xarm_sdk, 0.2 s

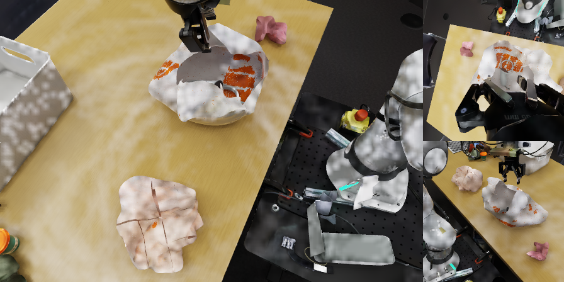R 459 16 235, -21 -34 -92, -33 91 -26, 76. Camera 240 437 658, 20 -40 -89, -89 -46 1
arm.set_servo_cartesian([459.2, 16.1, 235.3, -164.1, -17.6, -164.8])
arm.set_gripper_position(737)

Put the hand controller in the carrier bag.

arm.set_servo_cartesian([461.7, 25.6, 278.2, -165.8, -17.6, -163.7])
arm.set_gripper_position(850)
